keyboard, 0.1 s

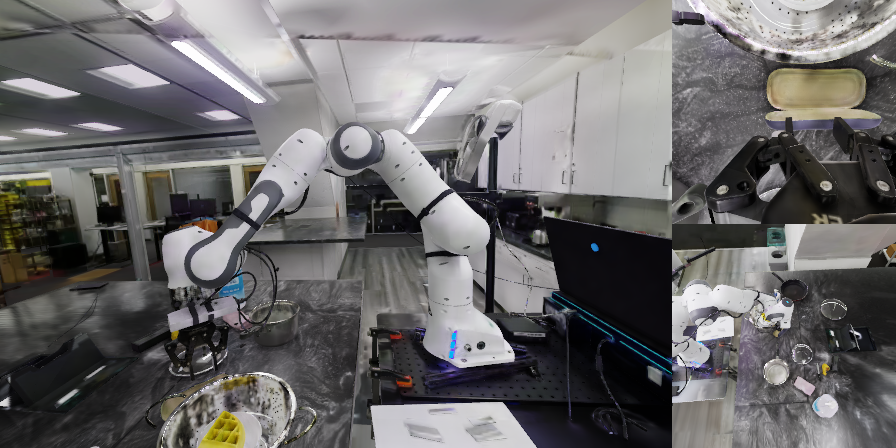R -343 432 614, 8 99 -9, -80 1 -60, 44. Camera 540, -1 15 99, 100 5 0

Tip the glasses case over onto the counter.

> f4 s1
